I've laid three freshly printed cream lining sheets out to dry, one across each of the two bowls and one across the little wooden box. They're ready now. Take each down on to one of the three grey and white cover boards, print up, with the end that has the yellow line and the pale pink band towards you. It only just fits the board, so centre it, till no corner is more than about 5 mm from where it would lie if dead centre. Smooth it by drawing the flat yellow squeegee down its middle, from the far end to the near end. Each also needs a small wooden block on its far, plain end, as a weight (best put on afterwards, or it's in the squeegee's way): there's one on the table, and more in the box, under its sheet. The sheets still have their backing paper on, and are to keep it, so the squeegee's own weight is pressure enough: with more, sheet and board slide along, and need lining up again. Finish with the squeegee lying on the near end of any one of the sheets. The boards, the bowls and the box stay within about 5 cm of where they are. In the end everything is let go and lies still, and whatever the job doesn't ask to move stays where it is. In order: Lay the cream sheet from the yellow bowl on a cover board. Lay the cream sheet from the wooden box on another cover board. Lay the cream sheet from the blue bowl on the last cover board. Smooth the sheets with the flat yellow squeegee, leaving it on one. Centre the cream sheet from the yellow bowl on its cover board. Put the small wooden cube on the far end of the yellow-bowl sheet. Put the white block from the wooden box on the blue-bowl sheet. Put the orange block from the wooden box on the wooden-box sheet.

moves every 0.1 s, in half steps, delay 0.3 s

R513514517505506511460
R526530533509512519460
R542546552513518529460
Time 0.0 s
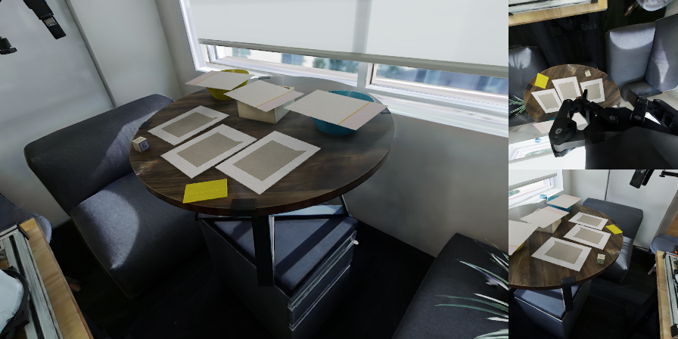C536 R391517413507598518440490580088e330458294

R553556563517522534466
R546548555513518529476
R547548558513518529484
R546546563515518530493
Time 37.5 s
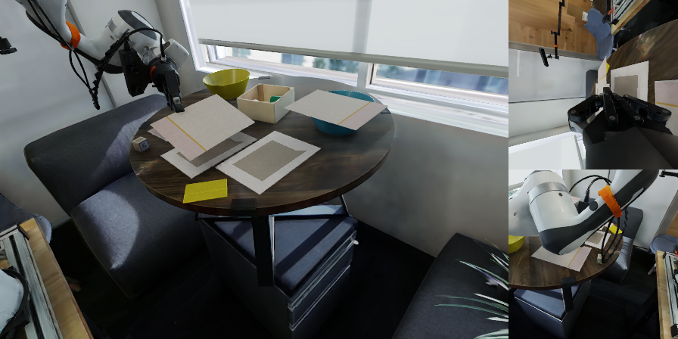C536 R443566412539535415474593526002e372482378

R500530517506506509498
R502532518507506507498
R502532518507506507498
R500528517507504507498
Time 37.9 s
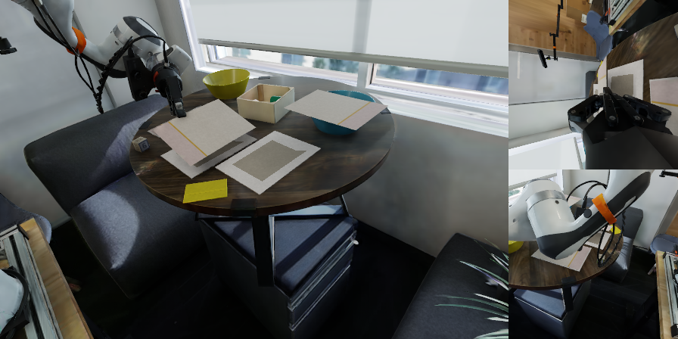C536 R443570413538534414475593526002e373485381

R500524517507504507498
R498520516509504509498
R498518516509504509498
R498516516509504509498
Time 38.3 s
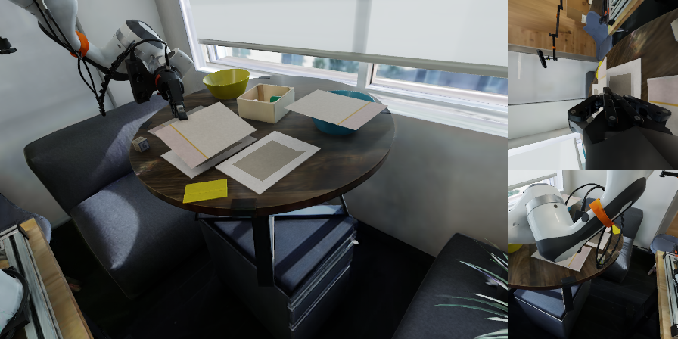C536 R443571413538534414475593526002e373487382

R500516514509504509498
R502514514507502507498
R505512511505502506498
R504510508503500507498
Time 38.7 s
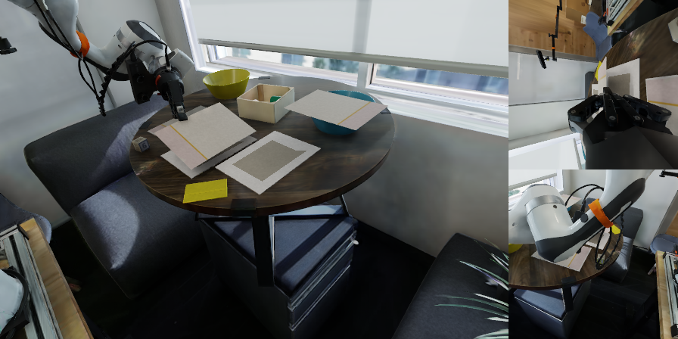C536 R443572413537535414475593527002e374487382

R502506504
R500504503
hold
hold
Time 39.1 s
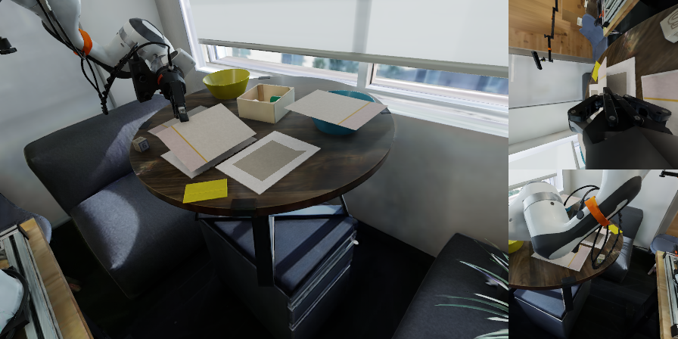C536 R444574415534538414473592530002e375488382

hold
hold
hold
hold
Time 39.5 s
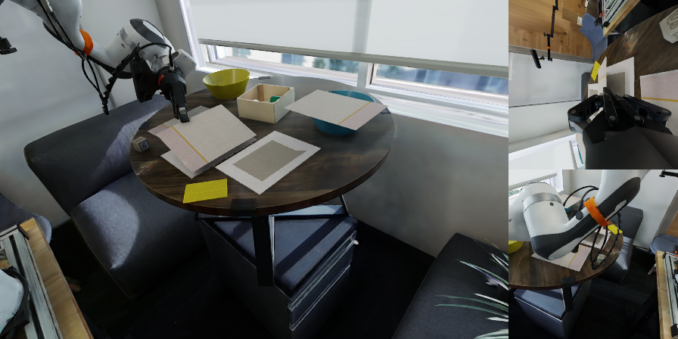C536 R443574415534538414472591530002e375488382

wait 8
R500504500
R500510500
R500510500
R500516500
R502520501503500500498
R502522501
R500518500
R498514499
R498512499
R498510499
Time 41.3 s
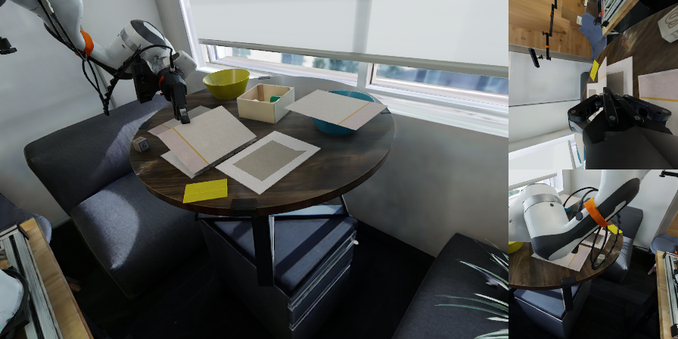C536 R444576415534539415471591530002e375489382

R498510499
R497510498
R497508498
R498504499
hold
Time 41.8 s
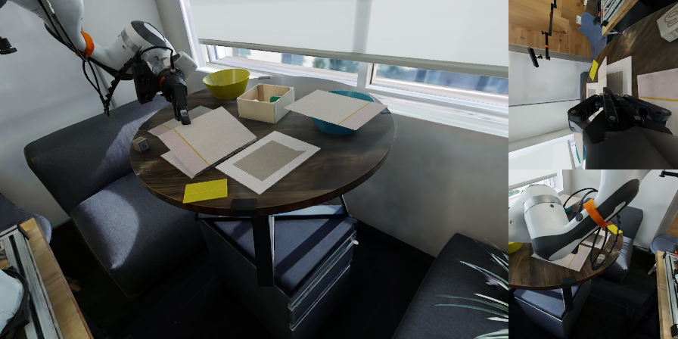C536 R444576415534539415470591530002e375489383

hold
hold
hold
R501498498500500500540
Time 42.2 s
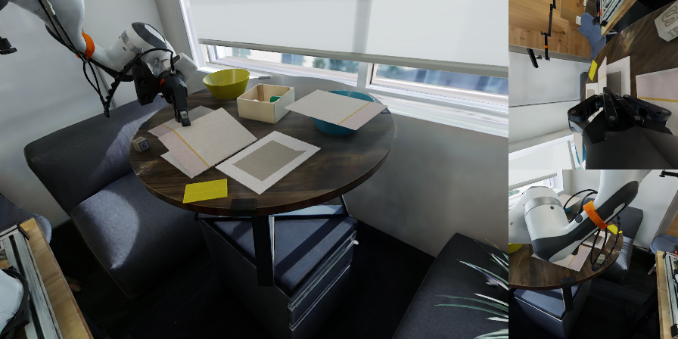C536 R443577415534539415471591530002e375489383

R501498498500500500540
R501498498500500500540
R501498498500500500540
R501498498500500500540
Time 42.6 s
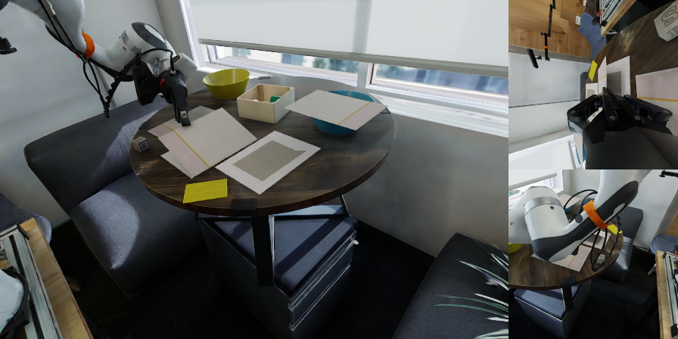C536 R443577415534539415471591531009e375489383

R501498498500500500540
R501498498500500500540
R500498500500500500533
R498500499500500500524
